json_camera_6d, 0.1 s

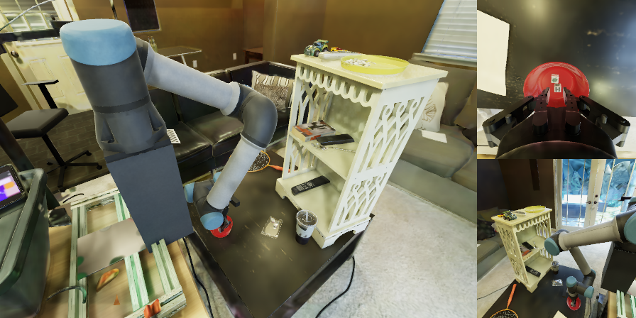R -94 330 1038, -9 86 50, 65 43 -62, 30. Camera 907, -3 -81 -58
{"arm": {"position": [-0.094, 0.330, 1.038], "rotation": [0.753, -0.267, 0.602, 0.652, 0.432, -0.623], "gripper": 0.030}}

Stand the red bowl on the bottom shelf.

{"arm": {"position": [-0.092, 0.310, 1.027], "rotation": [0.753, -0.269, 0.601, 0.652, 0.430, -0.624], "gripper": 0.030}}
